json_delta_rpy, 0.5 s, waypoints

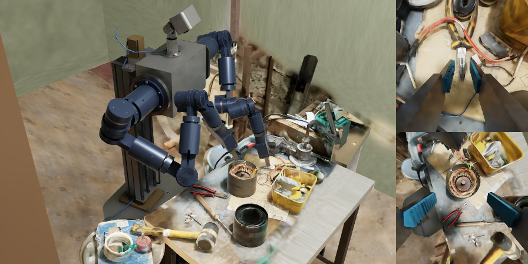R 396 -121 219, 24 35 -91, 83 -56 0, 81. L 487 108 41, 28 12 -95, 41 -91 0, 25. Base. Head 5 58. Camera 950 -1453 1295, -38 73 -56, 89 46 0

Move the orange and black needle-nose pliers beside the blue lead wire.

{"right": {"position": {"x": 0.2, "y": 0.0, "z": 0.0}, "grip": 0.87}, "left": {"position": {"x": 5.4, "y": 2.1, "z": -19.5}, "rotation": {"roll": -0.1, "pitch": 0.0, "yaw": 0.2}, "grip": 0.24}, "head": {"pan": -0.2, "tilt": -0.1}}
